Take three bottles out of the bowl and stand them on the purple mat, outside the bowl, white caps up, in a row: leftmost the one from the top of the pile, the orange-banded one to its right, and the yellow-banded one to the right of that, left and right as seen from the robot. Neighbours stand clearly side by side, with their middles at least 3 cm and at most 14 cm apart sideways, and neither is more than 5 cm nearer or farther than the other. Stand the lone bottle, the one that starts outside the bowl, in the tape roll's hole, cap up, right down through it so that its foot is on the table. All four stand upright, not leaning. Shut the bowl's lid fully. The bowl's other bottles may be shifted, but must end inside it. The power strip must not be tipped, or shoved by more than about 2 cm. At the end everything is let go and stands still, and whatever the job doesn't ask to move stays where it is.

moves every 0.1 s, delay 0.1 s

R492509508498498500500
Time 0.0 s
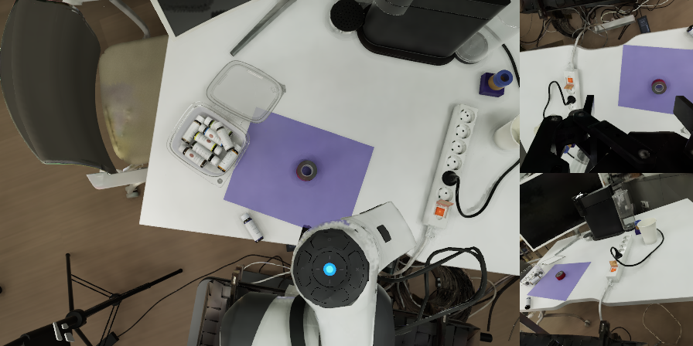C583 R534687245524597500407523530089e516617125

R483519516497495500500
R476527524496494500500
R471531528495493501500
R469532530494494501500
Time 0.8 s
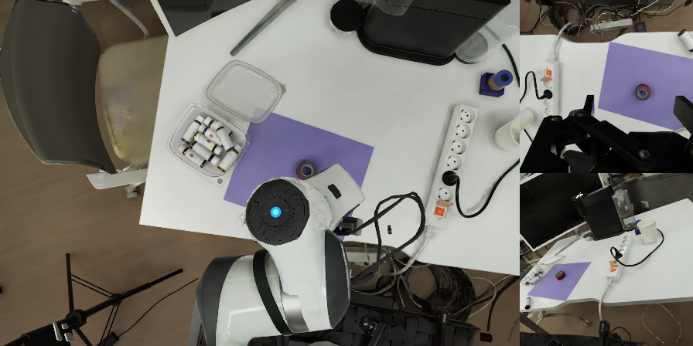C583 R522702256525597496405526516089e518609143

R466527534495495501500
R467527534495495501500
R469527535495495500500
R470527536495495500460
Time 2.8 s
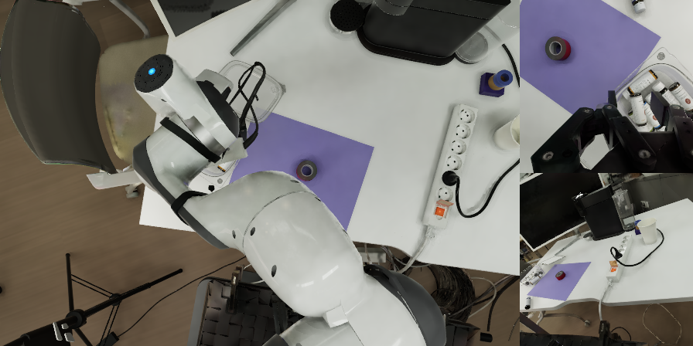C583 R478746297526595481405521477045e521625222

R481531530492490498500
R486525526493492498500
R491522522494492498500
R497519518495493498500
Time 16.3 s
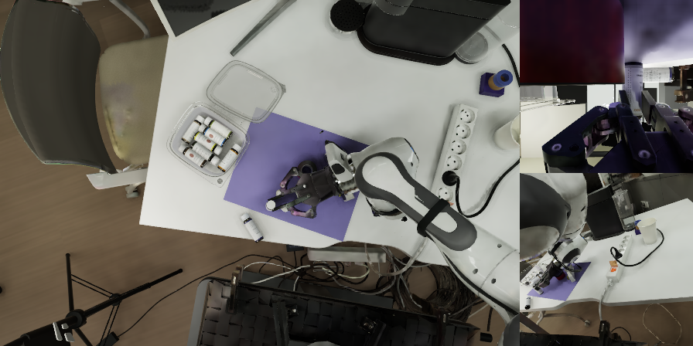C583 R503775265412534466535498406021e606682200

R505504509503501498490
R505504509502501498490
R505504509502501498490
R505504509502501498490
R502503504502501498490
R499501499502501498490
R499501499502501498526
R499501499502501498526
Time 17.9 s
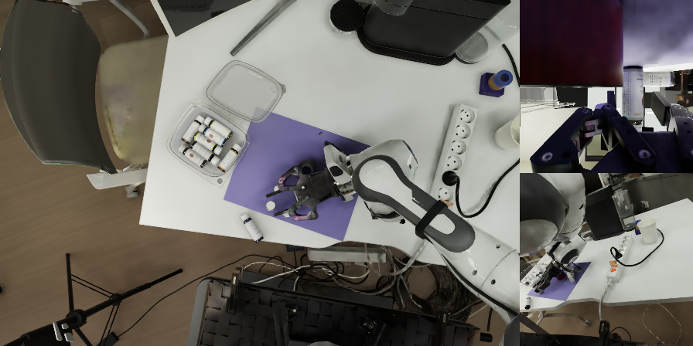C583 R502776264413536468535500406047e606681200

R500498501
hold
hold
hold
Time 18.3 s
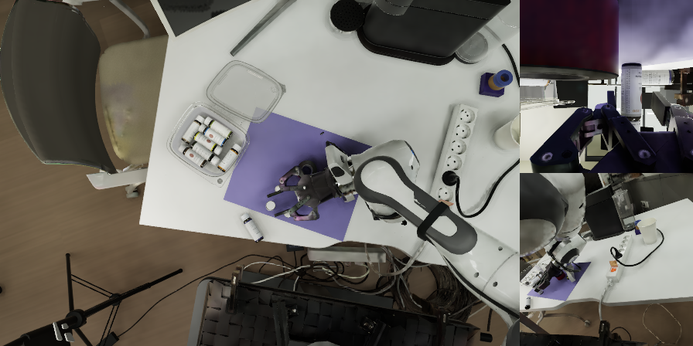C583 R503776264412536468534501406047e606680199

R505480503
R511461506
R511455507498505496500e502462482
R510457506496511491500e500450478
R500466507495516487500
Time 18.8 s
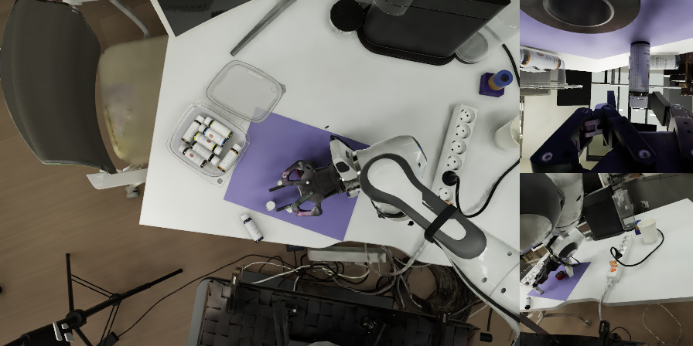C583 R504767268412538472531502405047e607677196

R491473510494519485500
R480480515494520484500
R473484520494521483500
R480491514495515487500
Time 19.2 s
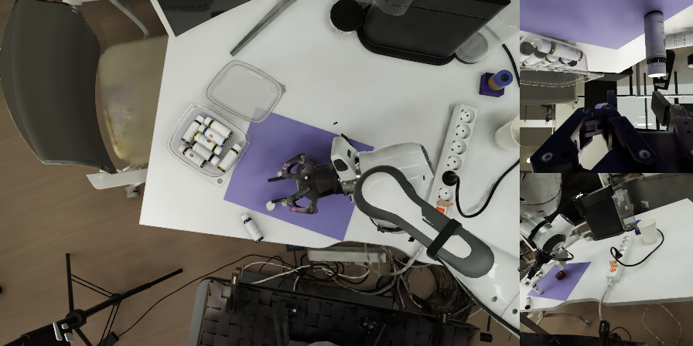C583 R501759273413548488513497401047e606665192

R478495517495514487469
R477497523495515487469
R479498523495514488472
R475499526495514488483
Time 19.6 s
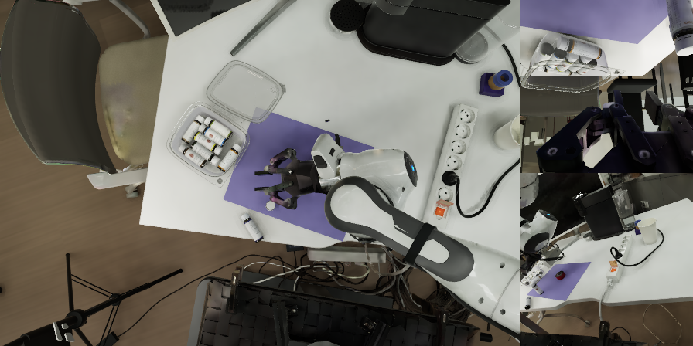C583 R493756279418557499497495400028e601656197

R473500529495516487493
R477501527495515487500
R474503528495515486500
R473505531495517485500
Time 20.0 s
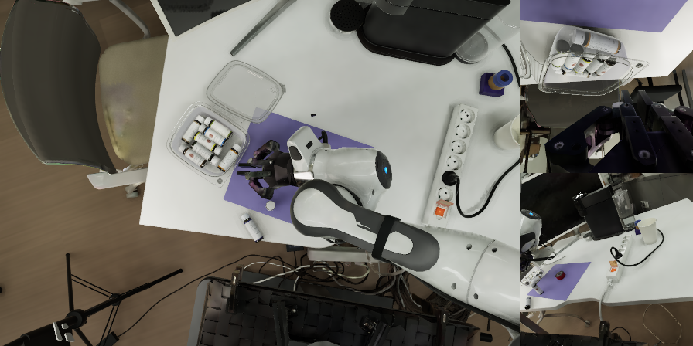C583 R484755286424564508483493402015e592649207

R480506527496515486500
R480510530496517484500
R482511532496519484500
R488509529497516486500
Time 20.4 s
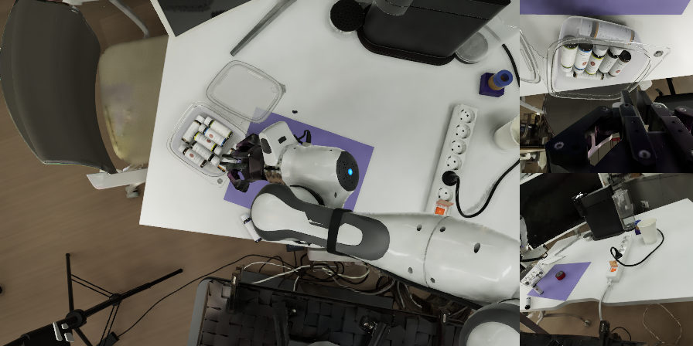C583 R474757291433573516469493405015e577641218

R488509528498516486500
R492509527498517487500
R495510525498517488500
R497509520498515490500
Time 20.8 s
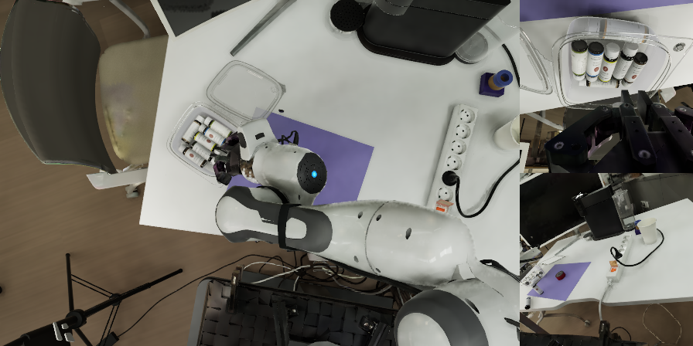C583 R469761296445580523456496410015e559634225

R499508516498512492500
R502508514498510494500
R503508512498509496500
R503509511498509497500
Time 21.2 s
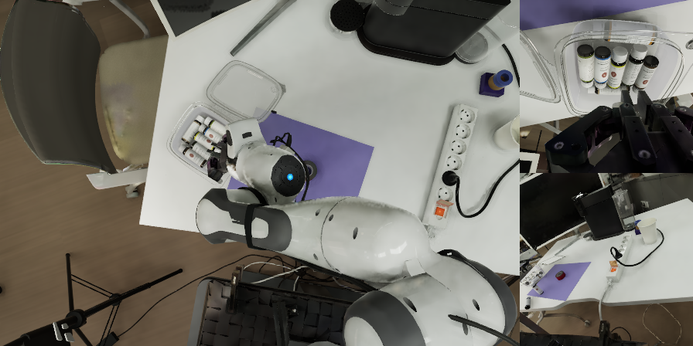C583 R468764299454584527449499414015e546631227

R501510509498509497500
R500510508498508497500
R499507507498507498500
R499503507498506499500
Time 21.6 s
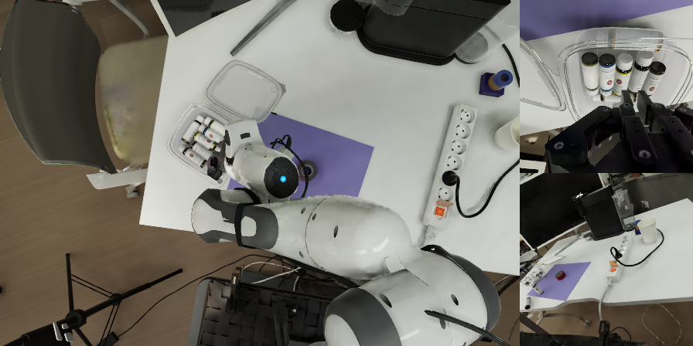C583 R468767300458586529445501417015e541631228

R500501507498505499500
R501500506498505500500
R501501505498504500500
R500501505497504500500
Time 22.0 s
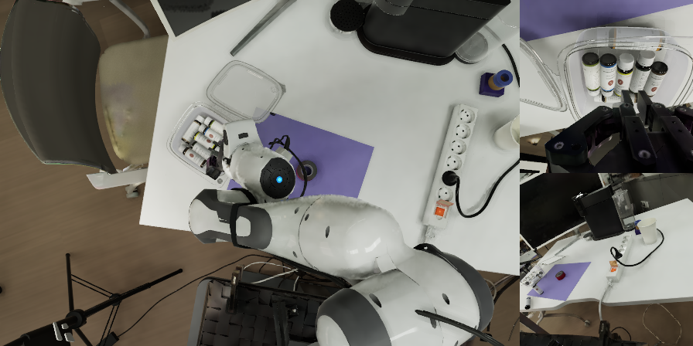C583 R468767300459586530444502417015e539631228

R500501504498503500500
R499501502
hold
hold
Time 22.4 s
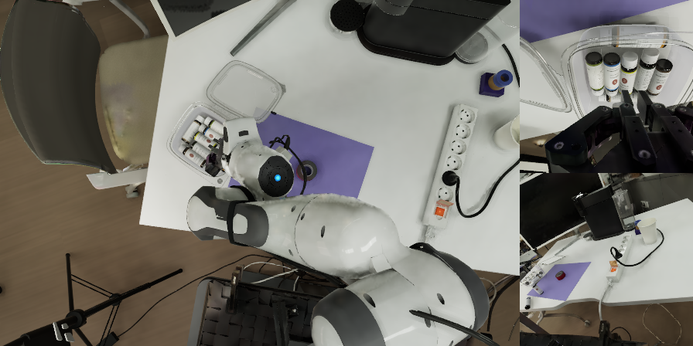C583 R468767302460586531441501419015e537631228

R501501498
hold
hold
hold
